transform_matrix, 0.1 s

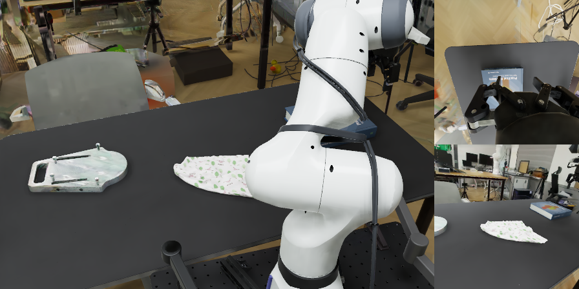R 582 -489 178, 5 -6 -100, -100 -2 -4, 88. Camera -506 307 896, 77 -19 -61, -24 -97 0
matrix: 0.020 -0.999 0.046 0.582 -0.998 -0.022 -0.065 -0.489 0.066 -0.044 -0.997 0.178; gripper: 0.088

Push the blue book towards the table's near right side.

matrix: 0.059 -0.994 0.096 0.595 -0.995 -0.067 -0.080 -0.501 0.086 -0.091 -0.992 0.166
